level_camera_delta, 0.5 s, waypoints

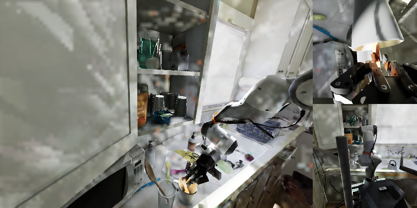R 176 518 422, -77 43 -46, 44 -15 -88, 23. Camera 827, 1 27 96, 100 -4 0

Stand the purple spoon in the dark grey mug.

R492504508501501504507
